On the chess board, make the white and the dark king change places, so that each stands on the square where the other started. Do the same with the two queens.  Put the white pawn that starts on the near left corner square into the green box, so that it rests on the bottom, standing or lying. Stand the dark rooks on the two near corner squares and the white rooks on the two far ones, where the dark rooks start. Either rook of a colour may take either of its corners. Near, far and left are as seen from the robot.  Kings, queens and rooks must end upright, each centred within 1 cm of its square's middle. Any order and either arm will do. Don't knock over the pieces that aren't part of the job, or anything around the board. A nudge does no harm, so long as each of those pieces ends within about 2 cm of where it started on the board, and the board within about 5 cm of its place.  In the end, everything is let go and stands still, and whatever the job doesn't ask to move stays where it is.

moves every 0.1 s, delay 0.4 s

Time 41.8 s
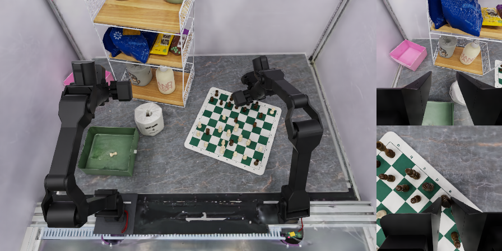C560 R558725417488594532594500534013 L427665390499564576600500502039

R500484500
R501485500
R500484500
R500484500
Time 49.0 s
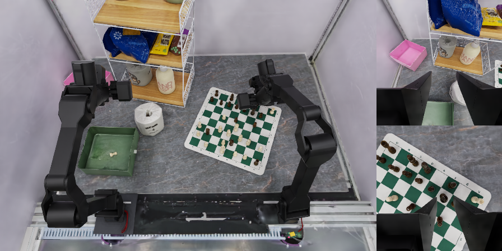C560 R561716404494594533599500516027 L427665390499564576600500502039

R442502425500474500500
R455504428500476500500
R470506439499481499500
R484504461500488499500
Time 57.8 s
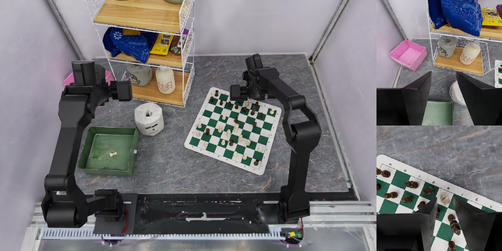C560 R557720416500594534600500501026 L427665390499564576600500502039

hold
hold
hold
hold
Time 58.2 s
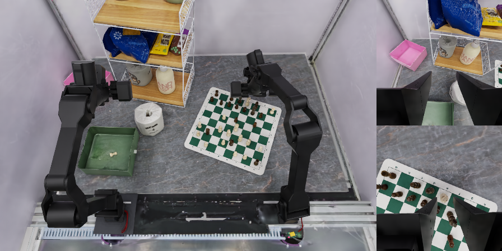C560 R557716416500594534600500501026 L427665390499565576600500502039

R503500493500497500500
R510500477499491500500
R514501463499487500500
R512502466500489500500
R506502483500494500500
R501501496
hold
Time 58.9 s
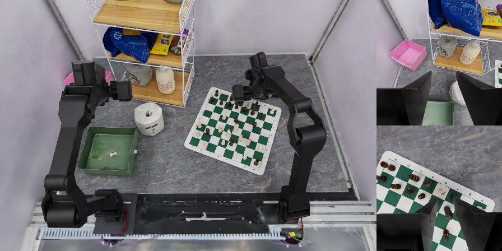C560 R560716409496594533599500511026 L427665390499565576600500502039

hold
hold
hold
hold
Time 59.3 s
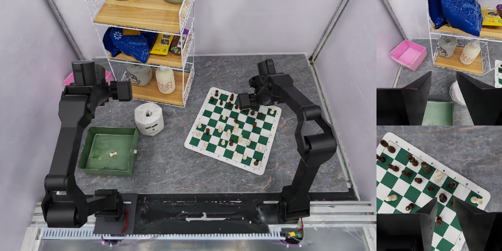C560 R562716404494594533599500516026 L427665390499565576600500502039

R500506500
R499512500
R499516500
R499515500
R500514500
R500511500
R500507500
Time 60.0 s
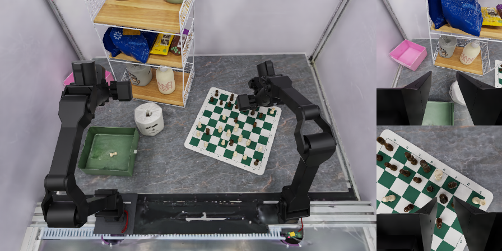C560 R562719404494594533599500516026 L427665390499565576600500502039

R499505500500500500494
R500504499500501500494
R500502500501500500486
R500501500500500500491
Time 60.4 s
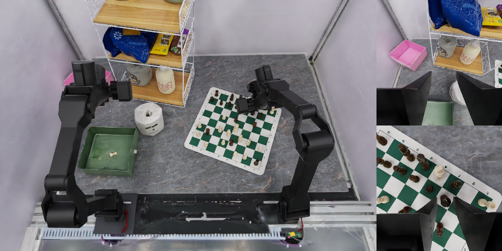C560 R561724404494594533599500517026 L427665390499565576600500502039

R500500500500500500495
hold
hold
hold
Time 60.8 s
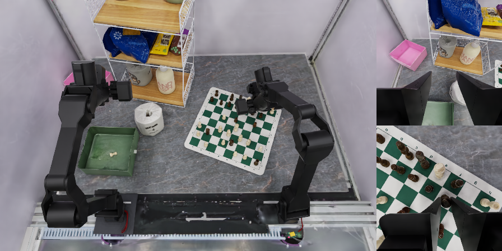C560 R561726404494594533599500516013 L427665390499565576600500502039

R500495500500500500506
R500492499
R500487500
R500485501
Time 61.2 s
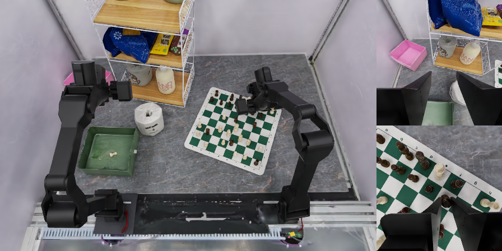C560 R561726404494594533599500516013 L427665390499565576600500502039

R500484501
R500485500
R501485500
R500485500
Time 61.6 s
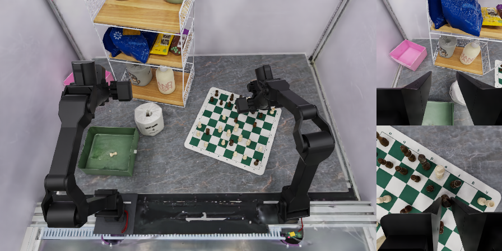C560 R561721404494594533599500516013 L427665390499565576600500502039

R500484501
R500484501
R500484500
R500485500
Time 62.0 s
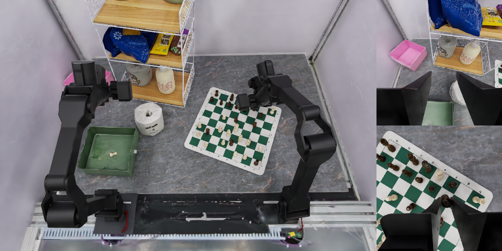C560 R561716404494594533599500516013 L427665390499565576600500502039

R500491501
R500497501
hold
hold
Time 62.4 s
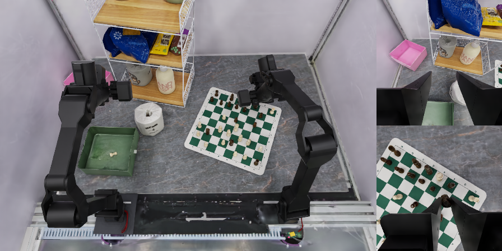C560 R561710404494594533599500516013 L427665390499565576600500502039

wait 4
R492500496500498500500
R472501482500491499500
R449501465500484499500
R434504447499478500500
R432506434500475500500
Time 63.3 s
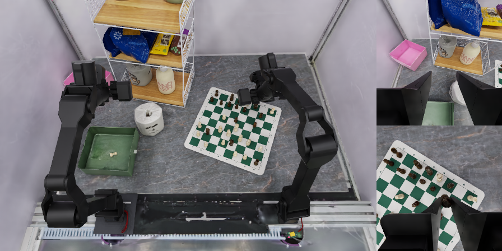C560 R561709404494594533599500516013 L427665390499564576600500502039

R439508426500474500500
R453509428500475500500
R468509441500480500500
R483507462499487500500
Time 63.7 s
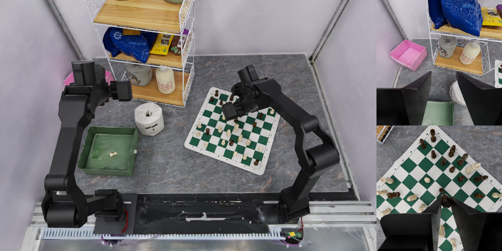C560 R541710388487594531592500539013 L427665390499564576600500502039

R493502485500495500500
R499500497
hold
hold
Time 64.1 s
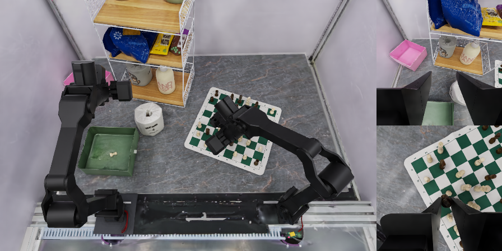C560 R523713361478594525575500566013 L427665390499564576600500502039

hold
hold
R500506500
R500511501
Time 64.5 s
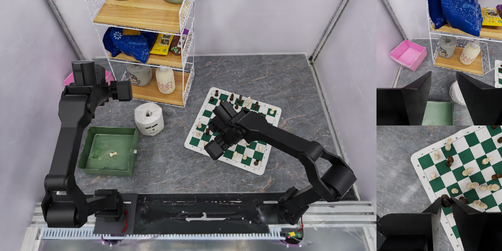C560 R523713360478594525574500567013 L427665390499564576600500502039

R500516500
R500516500
R500516500
R501515500
R500515500
R500511499
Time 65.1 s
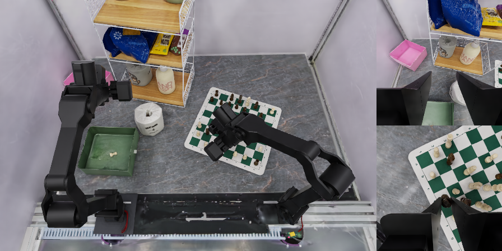C560 R522718360477594525575500567013 L427665390499564576600500502039

R500506500
R501506500
R501506499
R500504499
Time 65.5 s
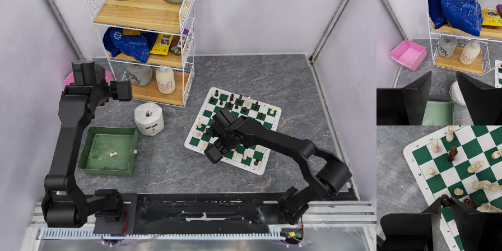C560 R523723360477594525575500567013 L427665390499564576600500502039

R500502500499500500514
R500501500499500500514
R499500500500500500509
hold
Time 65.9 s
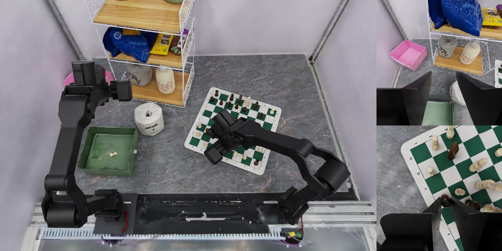C560 R523725360477594525575500567013 L427665390499564576600500502039

hold
hold
hold
R501496500
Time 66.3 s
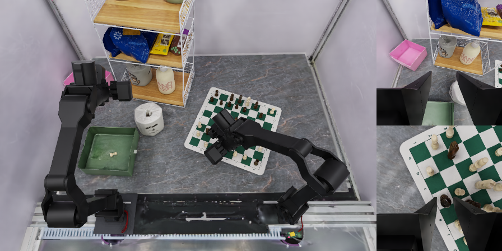C560 R523725360478594525575500566027 L427665390499564576600500502039

R501493500
R499487500
R499484501
R499483500
R500484500
R500484500
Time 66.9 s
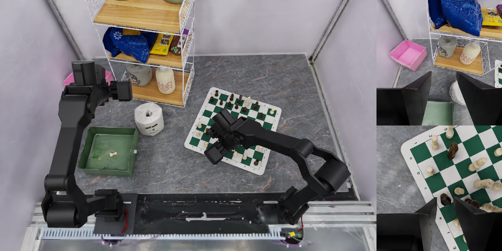C560 R523723360478594525575500566027 L427665390499564576600500502039

R500485501
R499491500
R499496501
hold
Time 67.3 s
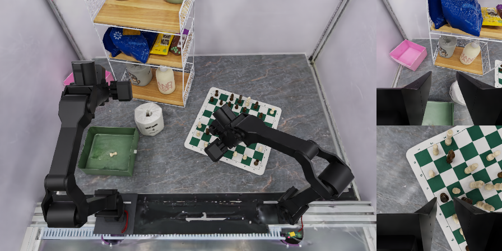C560 R523717360478594525575500566027 L427665390499564576600500502039

hold
R503500508500503500500
R514501527500509500500
R529504546500517500500
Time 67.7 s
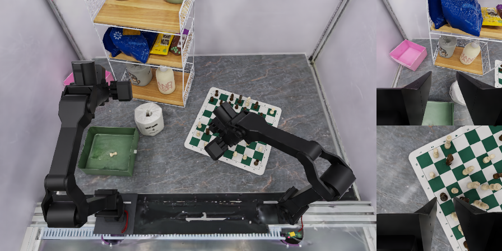C560 R523715360478594525575500566027 L427665390499564576600500502039

R541505555501521500500
R544505551501520500500
R533505534500514500500
R514502514500506500500
R502501503
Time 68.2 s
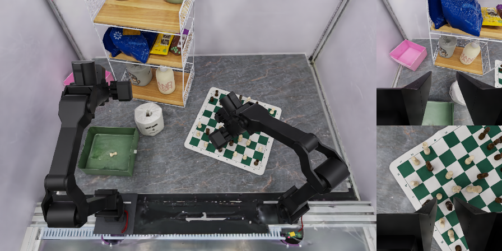C560 R533716375483594529586500551027 L427665390499564576600500502039

hold
hold
hold
hold
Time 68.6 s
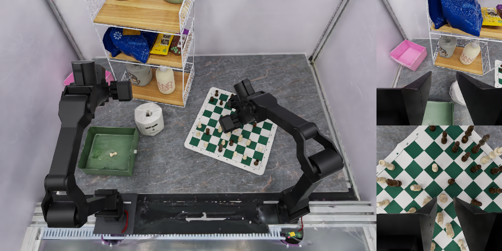C560 R541717384487594531592500540027 L427665390499564576600500502039

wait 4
R500505500
R500511500
R501516499
R501516499
R501515500
R500511499
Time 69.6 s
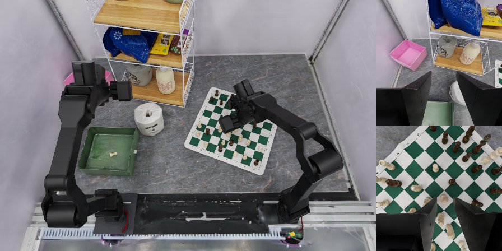C560 R541719384487594531592500540027 L427665390499564576600500502039

R500507500
R500504500500500500491
R500504500500500500491
R501503499499500500489
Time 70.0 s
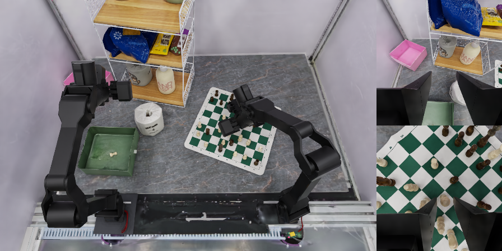C560 R541724384487594531592500540027 L427665390499564576600500502039

R500502500500500500492
R500501500500500500494
hold
hold
